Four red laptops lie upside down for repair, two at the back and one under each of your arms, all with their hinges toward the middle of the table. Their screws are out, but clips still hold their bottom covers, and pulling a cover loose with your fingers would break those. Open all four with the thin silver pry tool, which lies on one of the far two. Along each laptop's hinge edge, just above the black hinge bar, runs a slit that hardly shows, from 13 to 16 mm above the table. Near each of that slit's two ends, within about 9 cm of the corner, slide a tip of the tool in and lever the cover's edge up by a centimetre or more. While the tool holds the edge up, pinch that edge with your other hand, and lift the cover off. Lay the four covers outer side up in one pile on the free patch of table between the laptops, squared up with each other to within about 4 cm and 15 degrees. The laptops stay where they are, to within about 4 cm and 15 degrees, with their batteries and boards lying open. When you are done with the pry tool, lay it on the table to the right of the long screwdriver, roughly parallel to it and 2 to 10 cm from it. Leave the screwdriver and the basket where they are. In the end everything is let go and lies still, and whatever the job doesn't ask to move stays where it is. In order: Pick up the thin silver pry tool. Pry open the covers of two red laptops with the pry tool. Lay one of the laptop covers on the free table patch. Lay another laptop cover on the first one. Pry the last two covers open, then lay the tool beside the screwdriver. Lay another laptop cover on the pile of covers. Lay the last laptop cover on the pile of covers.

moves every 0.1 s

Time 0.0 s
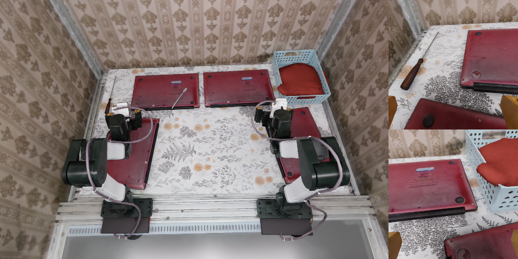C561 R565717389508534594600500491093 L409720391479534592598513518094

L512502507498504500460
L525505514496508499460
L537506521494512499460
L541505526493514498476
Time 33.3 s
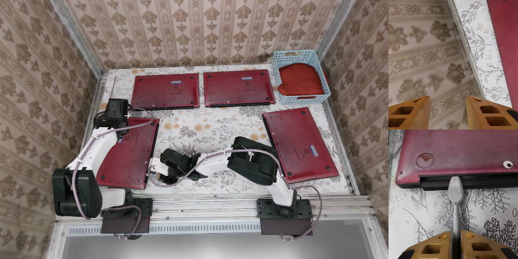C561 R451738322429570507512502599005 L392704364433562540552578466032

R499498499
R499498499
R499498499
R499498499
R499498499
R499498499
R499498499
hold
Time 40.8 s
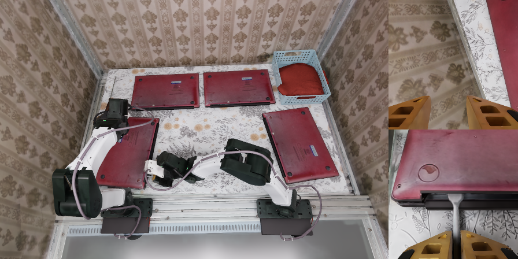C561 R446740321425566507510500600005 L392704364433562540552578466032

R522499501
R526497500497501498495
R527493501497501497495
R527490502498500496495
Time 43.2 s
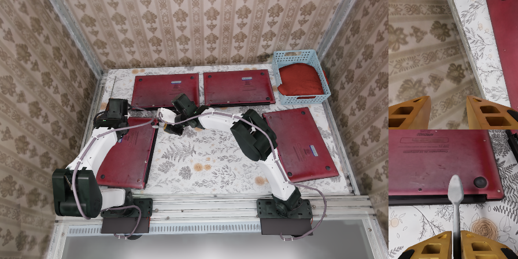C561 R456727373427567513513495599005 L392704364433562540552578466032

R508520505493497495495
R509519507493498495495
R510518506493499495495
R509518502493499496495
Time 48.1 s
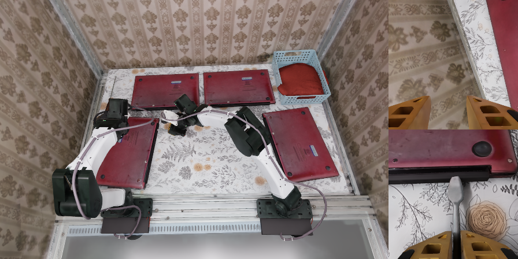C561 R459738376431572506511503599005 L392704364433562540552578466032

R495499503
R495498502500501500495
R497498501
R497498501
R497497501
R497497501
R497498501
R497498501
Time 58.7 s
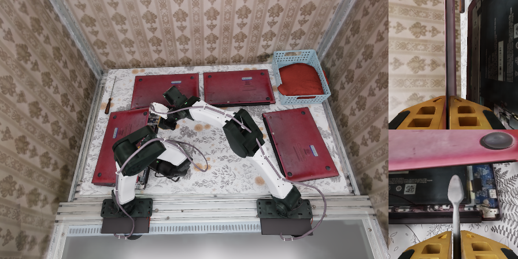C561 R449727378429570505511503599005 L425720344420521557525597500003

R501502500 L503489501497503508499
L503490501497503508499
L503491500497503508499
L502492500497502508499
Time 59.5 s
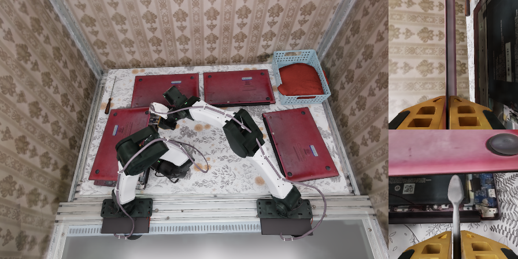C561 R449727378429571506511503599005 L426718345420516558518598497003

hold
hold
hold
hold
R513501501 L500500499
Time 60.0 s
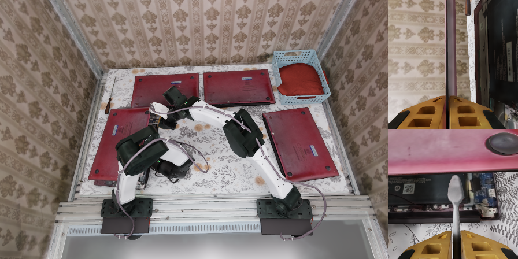C561 R449727378429571506511503599005 L426718344420516558518598497003

R525501503 L500499499
R537498504 L500497499
R543485510 L500496499
R538475514503499505495 L500495499
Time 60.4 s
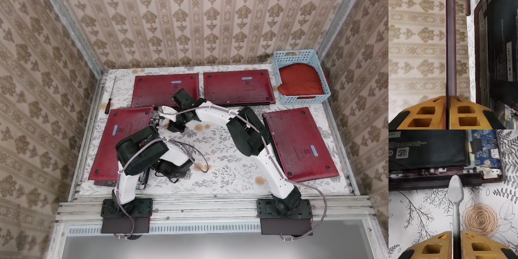C561 R461732378434575505514506599005 L426718345420516558518598497003

R535468513504498506495 L500494499
R534469510503496506495 L500492499
R536473506502495505495 L500491499
R540474506501495504495 L501491498499503500499
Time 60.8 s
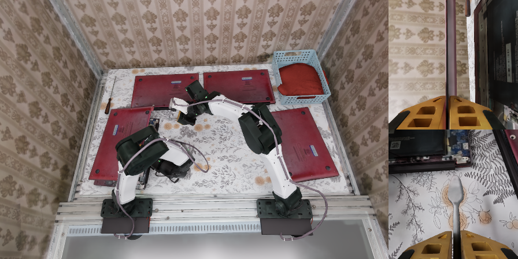C561 R472725383431572509514502599005 L426718345421516559518598497003

R542476505499496502495 L502490498499505500499
R543476502498496501495 L504490498499508500499
R532482495497495501495 L501491498499506501499
R533484493496495501495 L502494498498509501499
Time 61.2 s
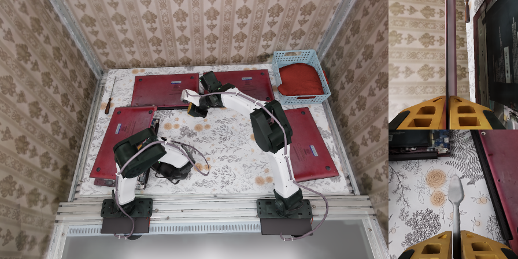C561 R484719389430571511515499599005 L428716344424517563519598497003

R535484492495495501495 L505496499499512501499
R542483494494496501495 L508497498499516500499
R534484493495496501495 L508499500501513498499
R534482493495497501495 L510501501501514496499
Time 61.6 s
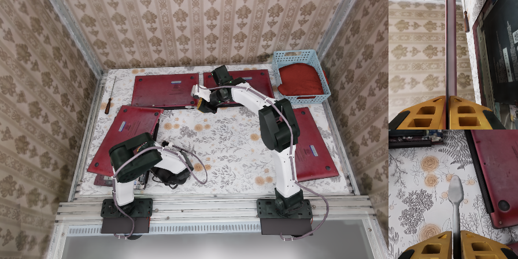C561 R495717392431571511515500599005 L429715343432516571514599491003

R534480493496498501495 L512502502501516495499
R532479493496498502495 L513502501501516495499
R530479496497504503495 L519502501501519495499
R524481495496509503495 L525502501501521495499
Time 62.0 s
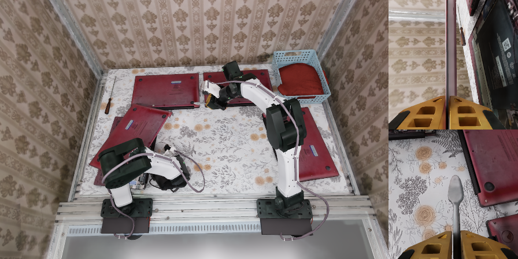C561 R504713393431572513518500598005 L432715343444518581514598487003

R514488491496515503495 L529501500502523495499
R508492494497521503495 L533499500502523494499
R506495500499526502495 L534498501503522495499
R504494506500528502495 L535498501503520496499
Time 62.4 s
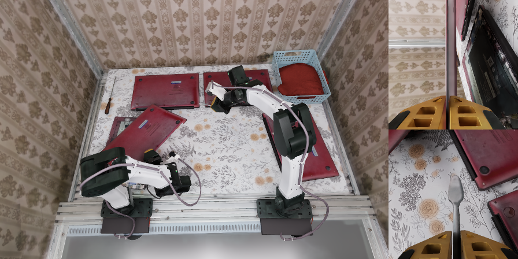C561 R508713390435572523537504593005 L439715342463522590512597481003

R501493508502528502495 L535496501504518496499
R500492508502529503495 L536495501504517495499
R502492508502529503495 L534494501505516494499
R504492509503530502495 L533492501506515493499
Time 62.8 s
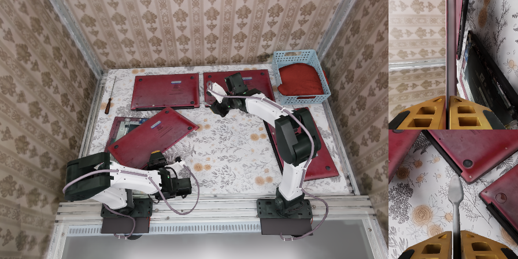C561 R507714390443573539560504580005 L445716341479525595507597476003

R504491510503531502495 L534490500506513493499
R505492510503531502495 L535489500506512492499
R506492509503531502495 L535488500506512490499
R508493509503531502495 L534488500505512489499
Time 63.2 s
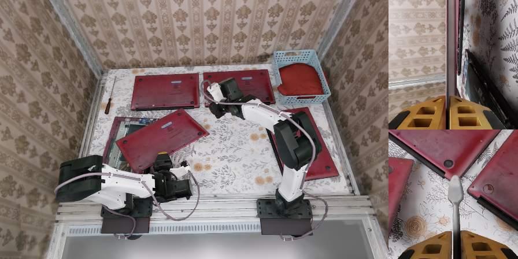C561 R505715391456573552579503562005 L452716341491524597500597475003

R509493508504532502495 L536486499505512488499
R509493507504532502495 L539485498504512487499
R509493506504532502495 L540486497503512486499
R510493507504532502495 L541486497502513485499
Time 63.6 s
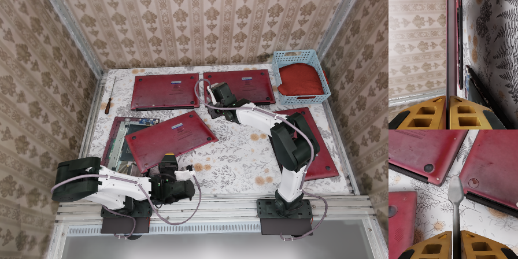C561 R504716392472572563592502538005 L459716340502524597496597476003

R511494507504532501495 L543486497502513485499
R512496507503532500495 L545486496502514485499
R511498507502532500495 L550487494501516485499
R511502506500532499495 L552487493501517484499
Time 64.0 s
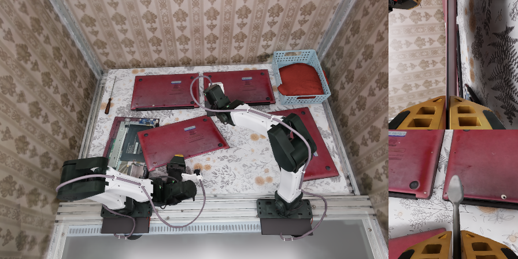C561 R504713394488569571599504512005 L469718339515526595492596475003

R512507503499524498495 L542484495501513483499
R512509500498520496495 L539483495501512483499
R512508499498516496495 L537482496501511482499
R509506500498514496495 L538483495501511482499
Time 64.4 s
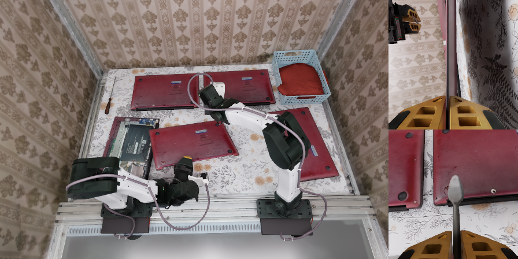C561 R504713395500569572600505495005 L477720338525528593488596475003

R508506499498512496495 L536482496501511482499
R507506499498509495495 L531477497501508481499
R507507498498507495495 L530477496501508481499
R505507498498505495495 L529478496501508482499
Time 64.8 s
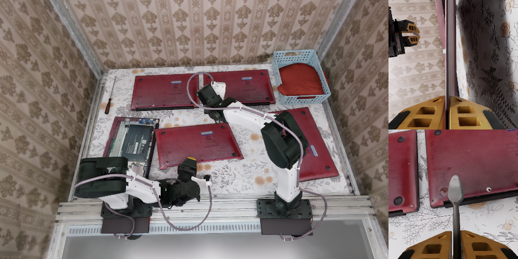C561 R505713396504569572599506488005 L480721338529528592488596475003

R505506499498504495495 L529478496500508482499
R504506499498503495495 L529478496500508482499
R503505499499502496495 L530478495500509482499
R503504498499501497495 L531479495500509483499
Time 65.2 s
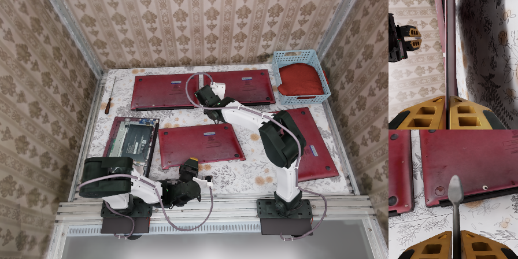C561 R506715396508570571599503486005 L482722338532527591488596475003

R502501499 L530478495500508483499
L528477496500508483499
L526476496500507484499
L524476496500507484499
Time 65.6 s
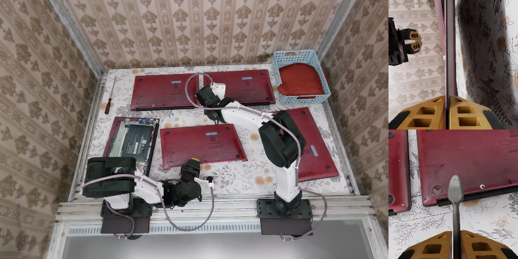C561 R506715396510570571599501485005 L484722338533527590488596476003

L523476496500506484499
L523476496500506484499
L521477497500505484499
L517478498500503484499
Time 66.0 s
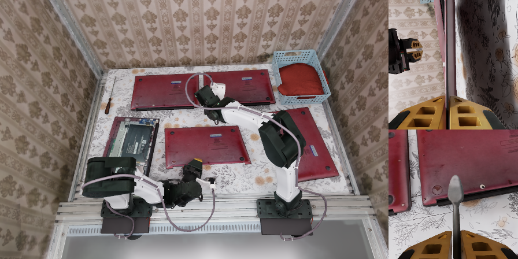C561 R506715396510570571599501485005 L487722337539528588488596475003

L511478500501501485499
L508479502501499486499
L505481503501498487499
L504483503501498489499
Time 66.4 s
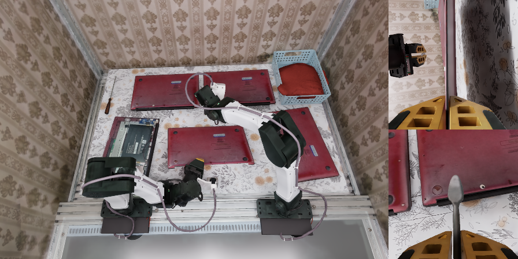C561 R506715396510570571599501485005 L489720336542526587492596475003

L502486503501498491499
L501489502501498493499
L500492502501498495499
L499495502501498497499
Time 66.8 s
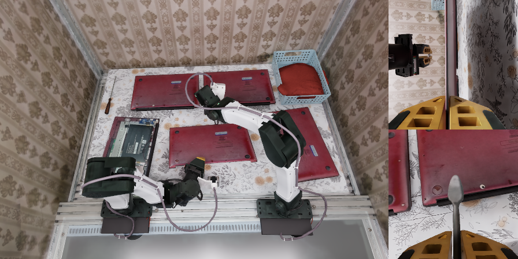C561 R506715396510570571599501485005 L490718336543523587499597475003

L498497502
L498499501
L498500501
hold
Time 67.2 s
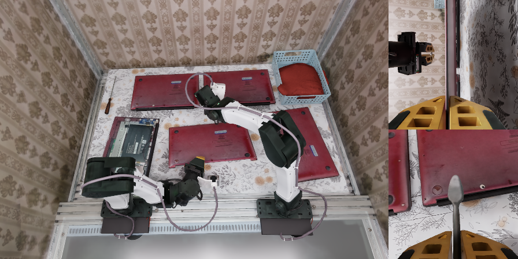C561 R506715396510570571599501485005 L490717337542522588500597476003

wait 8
L500507499
L500512499
R499507501 L499518500
R498514501 L498526500
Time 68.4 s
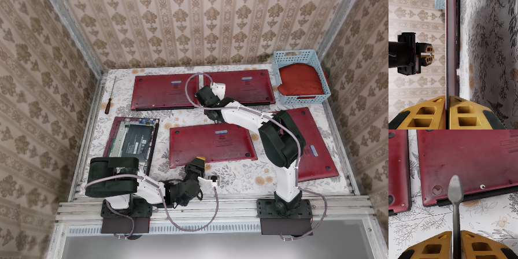C561 R506715396510570571599501485005 L491719337542521588502597476003

R497524501 L497528500
R498533499501500500495 L496528499
R499539497 L495523500
R500542495 L495520500
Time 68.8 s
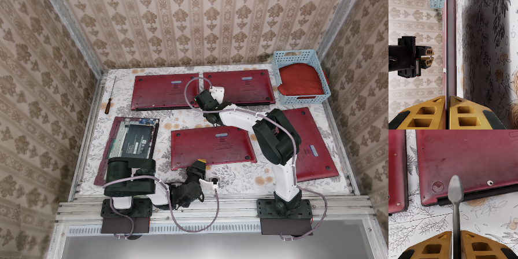C561 R505722397509569571599502485005 L491724337542521588501597476003

R499537496 L494515500
R499531497 L494512499
R499523496 L493511499
R500518496 L493511499499500503499
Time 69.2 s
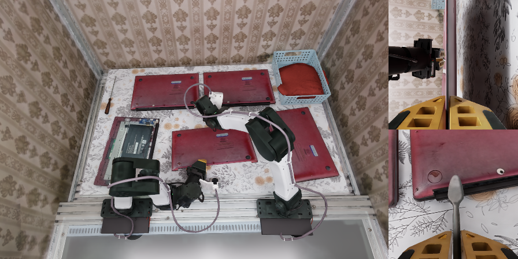C561 R504731397509569571599502485005 L492725337543520588504597476003

R501513495 L492513499499500504531
R502511494 L492513499499500505531
R503510492 L493513500499500504520
R504511491 L495510500499500503500
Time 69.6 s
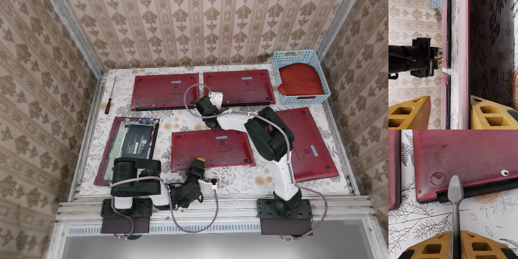C561 R504732398508568573599504485005 L490727337542521588501597476032

R504512491 L497506500
R504511491 L499502499
R503508493
R503504497
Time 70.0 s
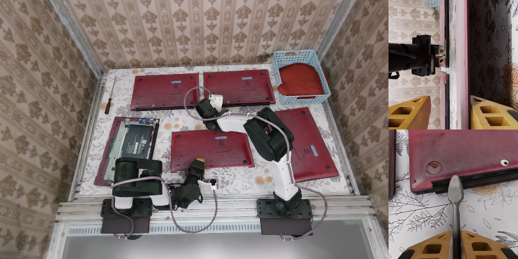C561 R504734396509570571599502486005 L490728337542522588500597476032

R502501499 L500503499497501502500
R502501500 L500506498495501505500
R502500500 L501510496490502509500
L503510495487503511500
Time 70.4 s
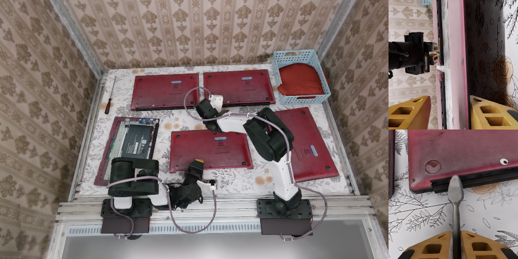C561 R504734396509569572599502486005 L489730336540528587496596471032

L506512494483503513500
L505517493481503515500
L501522493479503518500
L497524492479503520500
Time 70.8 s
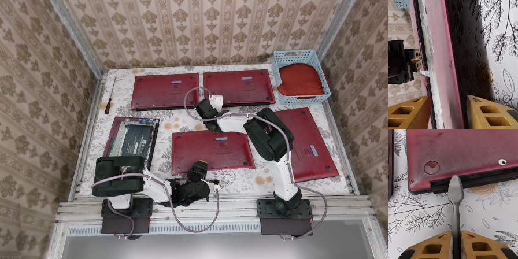C561 R505734396509569572599502485005 L491733334538546580485589456032

L494520488481503518500
L492514485483502515500
L489506481486502511500
L489499479488501508500
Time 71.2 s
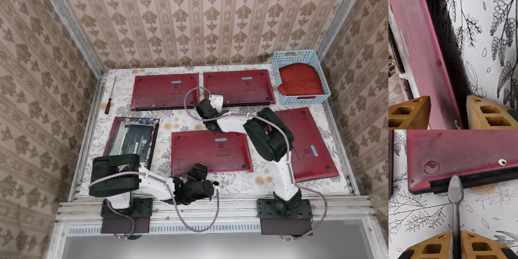C561 R505734396509569572599502485005 L488737331532562572474579444032

L490488480490501506500
L492480479492501505500
L493474484493501504500
L493474487495501504500
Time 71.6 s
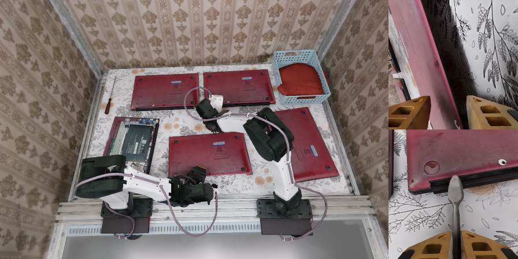C561 R505734396509569572599502485005 L487732326531567568473575439032

L492477490495501505500
L492480491496501505500
L494485493497501504500
L495486493497501504500
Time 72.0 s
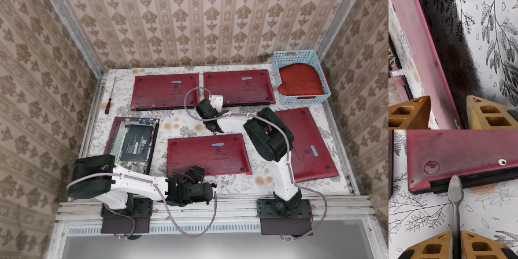C561 R505734396509569572599502485005 L485728325529569566471572437032

L496485494498501503500
L498483494498502502500
L498481494498502501500
L498481494498502501500
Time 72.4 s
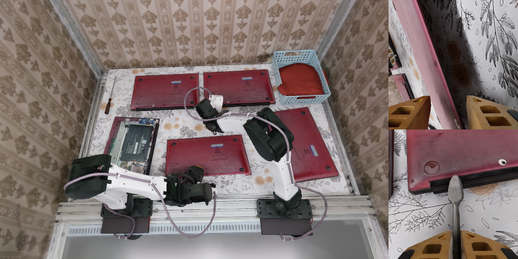C561 R505734396509569572599502485005 L484726324528570566471572437032

L499483494498502501500
L500486495498501501500
L500488495
L500489496
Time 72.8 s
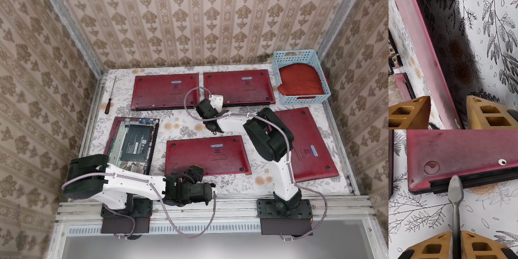C561 R505734396509569572599502485005 L484725324528570566471571436032

L500490496
L500490496
L500490496
L500491497
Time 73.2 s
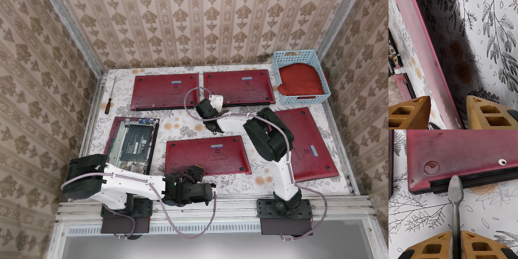C561 R505734396509569572599502485005 L484723323529571565470571436032

L499494498
L499498499
hold
hold
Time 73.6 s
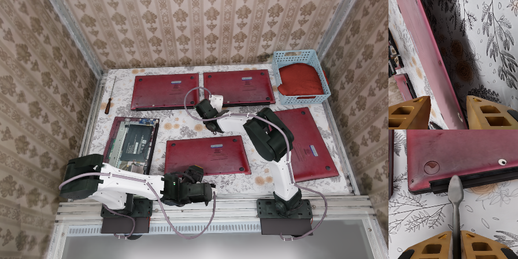C561 R505734396509569572599502485005 L484722322528571564469570436032

hold
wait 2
R501503500
R501506499
R501508499499500499495
